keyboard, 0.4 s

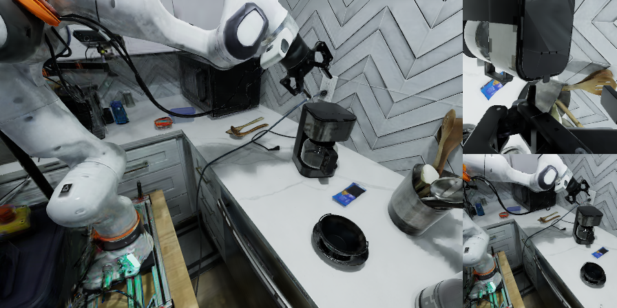R 256 165 577, 72 69 10, 68 -72 10, 71. Camera 519, -1 57 82, 100 2 0

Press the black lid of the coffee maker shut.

> z17
